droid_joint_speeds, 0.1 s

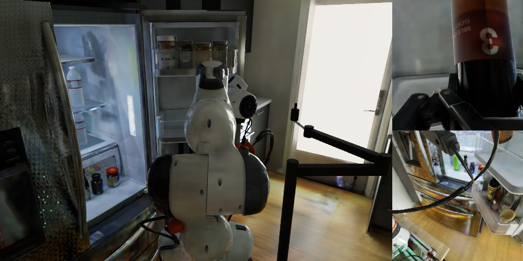R joints -47 -45 -3 -140 89 157 -91, 338 -376 544, 89 -45 -8, 45 89 3, 61. Camera -406 456 789, 65 -68 -34, -72 -69 0

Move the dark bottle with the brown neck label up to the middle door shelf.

[0.05, 0.18, -0.02, 0.00, 0.38, 0.03, -0.43, 0.76]
